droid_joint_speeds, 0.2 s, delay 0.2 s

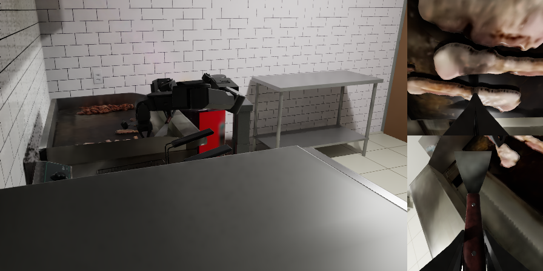R joints -86 5 73 -111 -110 -45 49, 432 183 449, 1 72 -69, 81 -41 -42, 24. L joints 116 -54 -120 95 113 43 -80, 558 349 386, -5 -1 -100, 14 -99 0, 0. Torso joints 100. Base. Camera 516 1983 995, -14 -93 -34, -99 14 0

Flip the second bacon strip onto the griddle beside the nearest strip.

[0.02, 0.00, 0.02, 0.01, 0.02, 0.01, -0.02, 1.00, 0.11, 0.00, -0.04, 0.01, 0.00, -0.21, -0.17, 0.60, 0.000, 0.000, 0.000, 0.00]
